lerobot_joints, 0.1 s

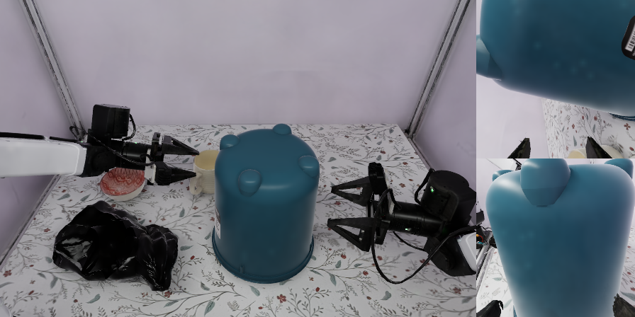R joints 16 81 18 58 -59 -1, 254 -178 171, 28 96 -5, 96 -29 -5, 94. L joints -18 102 63 8 62 96, 360 119 192, 10 -96 -25, -39 19 -90, 47. Camera -172 4 651, 77 2 -64, 1 -100 -1
{"right_j1.pos": 15.8, "right_j2.pos": 81.3, "right_j3.pos": 17.7, "right_j4.pos": 58.3, "right_j5.pos": -58.5, "right_j6.pos": -1.0, "right_grip.pos": 100, "left_j1.pos": -18.4, "left_j2.pos": 102.0, "left_j3.pos": 62.8, "left_j4.pos": 7.6, "left_j5.pos": 61.9, "left_j6.pos": 96.3, "left_grip.pos": 50}

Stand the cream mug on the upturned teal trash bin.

{"right_j1.pos": 15.3, "right_j2.pos": 80.0, "right_j3.pos": 17.3, "right_j4.pos": 58.5, "right_j5.pos": -57.9, "right_j6.pos": -1.5, "right_grip.pos": 100, "left_j1.pos": -18.8, "left_j2.pos": 97.2, "left_j3.pos": 61.3, "left_j4.pos": 2.8, "left_j5.pos": 52.4, "left_j6.pos": 84.8, "left_grip.pos": 49}
